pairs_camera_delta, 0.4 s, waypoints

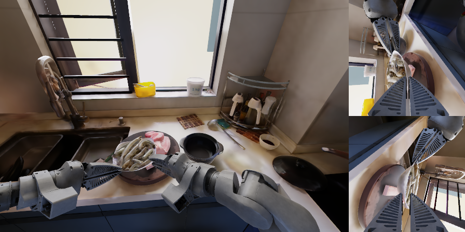R -75 166 519, -70 1 72, -40 -84 -38, 19. L -205 193 502, 63 7 78, -21 97 8, 5. Base. Camera 580, 1 -84 -54

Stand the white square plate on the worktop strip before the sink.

R: position x=+15 y=+1 z=-13 rotation rx=+0.0 ry=+0.2 rz=-0.1 grip=+2 | L: position x=+1 y=+0 z=-1 rotation rx=+0.1 ry=+0.1 rz=+0.0 grip=-5 | base forward=+0 left=+0 turn_left=+0.0
